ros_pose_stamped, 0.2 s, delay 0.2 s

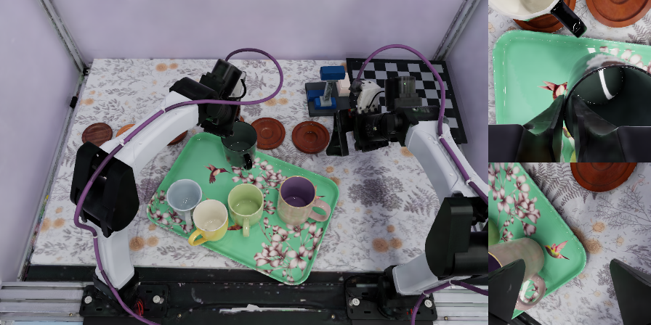R 337 -212 156, 43 50 -75, 41 -85 -33, 89. L 387 80 147, 47 -15 -87, -31 -95 0, 7. Camera -176 4 948, 51 3 -86, 1 -100 -2
right_pose: {position: {x: 0.3375, y: -0.2119, z: 0.1560}, orientation: {x: -0.922, y: -0.154, z: -0.273, w: 0.226}}
right_gripper: {position: 0.0886}
left_pose: {position: {x: 0.3867, y: 0.0798, z: 0.1466}, orientation: {x: 0.955, y: -0.153, z: 0.253, w: 0.040}}
left_gripper: {position: 0.0066}

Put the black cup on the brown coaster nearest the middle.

right_pose: {position: {x: 0.3375, y: -0.2117, z: 0.1561}, orientation: {x: -0.922, y: -0.154, z: -0.273, w: 0.226}}
left_pose: {position: {x: 0.3945, y: 0.1368, z: 0.1496}, orientation: {x: 0.956, y: -0.150, z: 0.247, w: 0.041}}
left_gripper: {position: 0.0000}
